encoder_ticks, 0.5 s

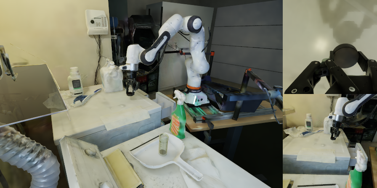R joints 6 6 5 -127 11 142 -50, 561 132 55, 11 14 -98, -80 61 0, 50. Camera 618 1159 482, -12 -91 -39, -99 14 -1
2118,2112,2107,598,2173,3666,1475,50

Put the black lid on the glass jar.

2154,2108,2163,618,2155,3643,1488,10
